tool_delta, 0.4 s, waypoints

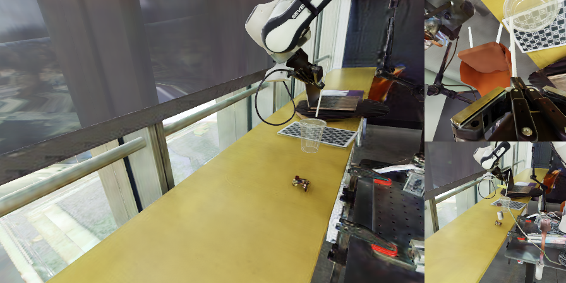R 372 166 792, 71 70 6, -26 18 95, 4. Camera 428, -4 40 91, 100 9 0

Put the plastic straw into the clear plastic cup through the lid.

R509517501504481527496
